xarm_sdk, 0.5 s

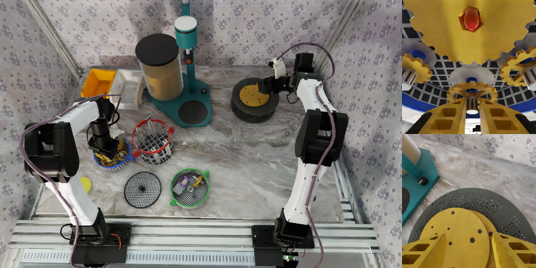R 562 -281 126, 55 56 -63, 55 -80 -23, 43. L 267 330 41, -34 11 -94, -31 -95 0, 10. Camera -84 -49 877, 48 2 -88, 1 -100 -2
right.set_servo_cartesian([561.6, -280.7, 125.8, -159.7, -48.1, 19.2])
right.set_gripper_position(394)
left.set_servo_cartesian([267.0, 329.9, 40.5, 179.8, 20.7, -18.3])
left.set_gripper_position(95)

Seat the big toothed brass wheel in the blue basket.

right.set_servo_cartesian([561.7, -280.7, 126.0, -159.8, -48.1, 19.3])
right.set_gripper_position(403)
left.set_servo_cartesian([266.4, 329.9, 36.8, 179.9, 20.5, -18.2])
left.set_gripper_position(209)
